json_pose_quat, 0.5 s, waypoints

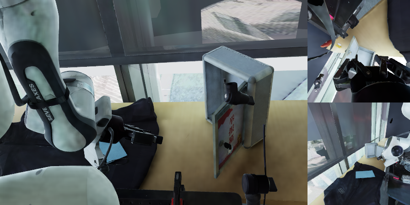R 451 -42 171, 39 -71 -59, 65 66 -36, 70. Camera -120 -228 739, 77 23 -60, 18 -97 -14
{"arm": {"position": [0.451, -0.042, 0.171], "rotation": [0.328, 0.263, 0.852, -0.313], "gripper": 0.070}}

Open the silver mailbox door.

{"arm": {"position": [0.444, -0.109, 0.181], "rotation": [0.318, 0.404, 0.818, -0.255], "gripper": 0.079}}
